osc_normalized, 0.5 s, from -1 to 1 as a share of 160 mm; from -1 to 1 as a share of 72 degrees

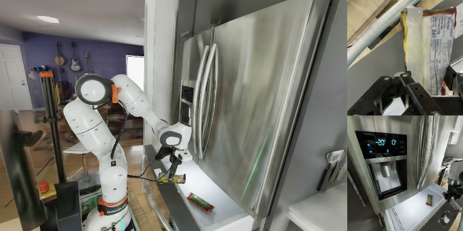R 310 -16 22, -13 9 -99, 68 73 -3, 47. Camera -109 -624 600, 54 80 -26, 84 -54 7

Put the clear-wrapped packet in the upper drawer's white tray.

[0.389, 0.556, -0.002, -0.057, -0.074, 0.434, 0.85]
